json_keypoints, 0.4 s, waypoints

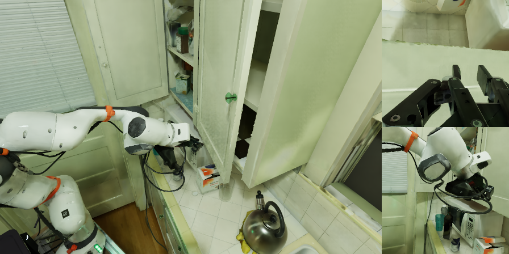R 497 -257 407, 76 -18 -62, 29 95 8, 29. Camera -77 -654 1006, 64 49 -59, 61 -79 1
{"arm": {"points": [405.3, -235.7, 481.8, 489.8, -280.6, 405.3, 504.1, -233.6, 409.4]}}

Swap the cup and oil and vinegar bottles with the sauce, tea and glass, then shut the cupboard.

{"arm": {"points": [389.8, -285.6, 482.6, 459.2, -345.2, 400.9, 480.5, -299.8, 401.3]}}
